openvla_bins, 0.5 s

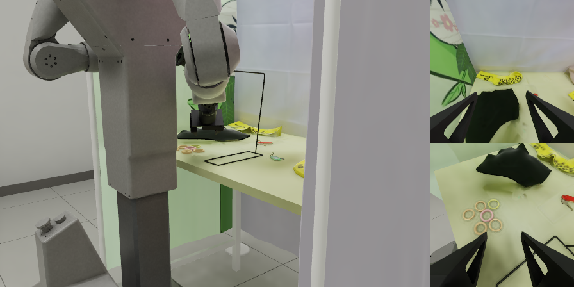R -32 -38 1374, -6 53 85, 100 -3 9, 63. L -18 -288 1593, 75 26 61, 60 13 -79, 89. Camera 338, -1 -98 -22

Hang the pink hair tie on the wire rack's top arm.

88 142 161 124 87 119 181 128 128 128 128 128 128 253
